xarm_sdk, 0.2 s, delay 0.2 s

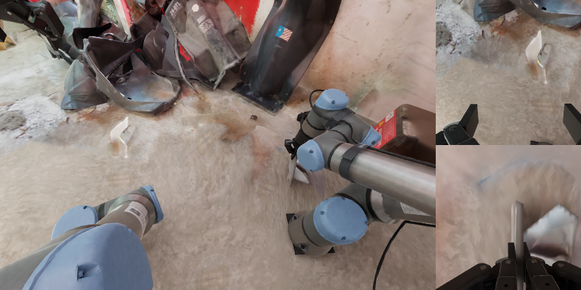R 280 -347 69, -3 1 -100, -30 -95 0, 7. L 324 388 513, 25 27 -93, 10 -96 -25, 87. Camera -110 6 749, 56 -5 -83, -4 -100 3
right.set_servo_cartesian([280.4, -346.9, 68.7, -179.8, 1.6, -17.4])
right.set_gripper_position(65)
left.set_servo_cartesian([324.2, 387.6, 512.9, -164.7, -15.6, 1.5])
left.set_gripper_position(843)

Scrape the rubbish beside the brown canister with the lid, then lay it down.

right.set_servo_cartesian([274.9, -349.0, 68.2, -180.2, 2.0, -13.3])
right.set_gripper_position(1)
left.set_servo_cartesian([324.2, 387.6, 513.0, -164.6, -15.7, 1.5])
left.set_gripper_position(850)
